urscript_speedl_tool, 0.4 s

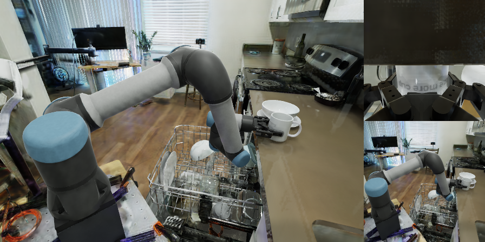R 413 388 633, 96 1 -27, 27 0 96, 80. Camera 435, 0 49 87, 100 -1 0

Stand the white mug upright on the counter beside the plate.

speedl(in_tool([0.001, 0.000, 0.000, 0.00, 0.01, 0.00]), a=5)
rq_move(122)
